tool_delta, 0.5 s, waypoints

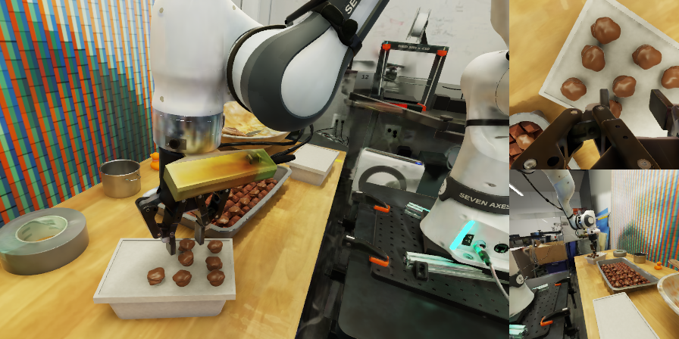R -81 311 364, -3 100 0, -80 -2 -60, 40. Camera 414, 4 43 90, 100 -9 0

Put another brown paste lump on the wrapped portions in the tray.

R498506521502501500499
